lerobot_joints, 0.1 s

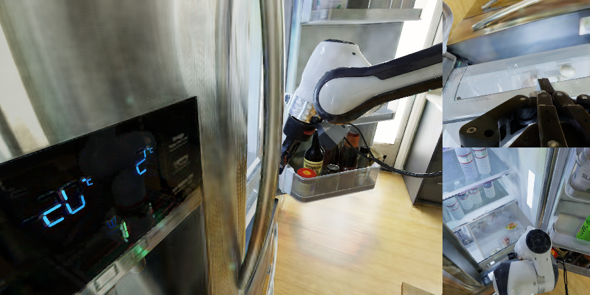R joints 14 -16 -28 -130 -1 132 -11, 528 -125 235, 30 4 -95, 6 100 6, 0. Camera 321 450 581, 52 -74 -42, -82 -57 -3
{"j1.pos": 14.0, "j2.pos": -16.3, "j3.pos": -28.2, "j4.pos": -130.2, "j5.pos": -0.8, "j6.pos": 132.4, "j7.pos": -10.8, "grip.pos": 0}

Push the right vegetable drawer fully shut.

{"j1.pos": 17.9, "j2.pos": -8.9, "j3.pos": -31.8, "j4.pos": -131.9, "j5.pos": 8.5, "j6.pos": 141.9, "j7.pos": -20.5, "grip.pos": 0}
